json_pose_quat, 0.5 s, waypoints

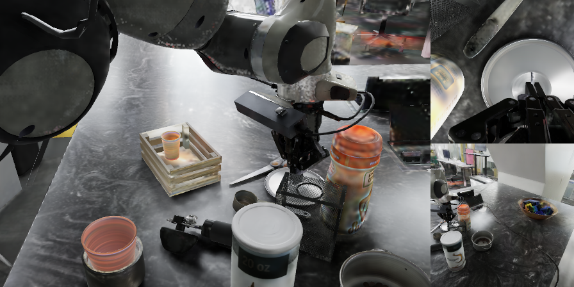R 651 308 25, 2 -5 -100, -35 94 -6, 3. Camera 353 -280 494, 20 83 -52, 97 -23 0
{"arm": {"position": [0.651, 0.308, 0.025], "rotation": [0.004, -0.176, 0.984, -0.027], "gripper": 0.003}}

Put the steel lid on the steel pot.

{"arm": {"position": [0.603, 0.309, 0.148], "rotation": [0.003, -0.176, 0.984, -0.025], "gripper": 0.000}}
